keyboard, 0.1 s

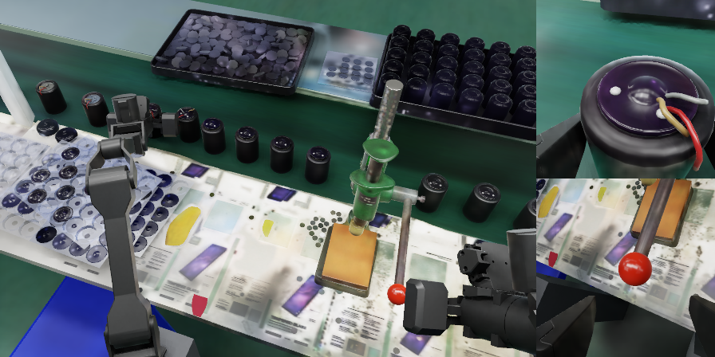R 228 581 262, -34 78 53, 93 35 8, 55. L -334 852 936, 0 44 90, 100 1 -1, 60. Camera 891, 0 77 64, 100 0 0

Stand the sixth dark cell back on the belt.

L> x15
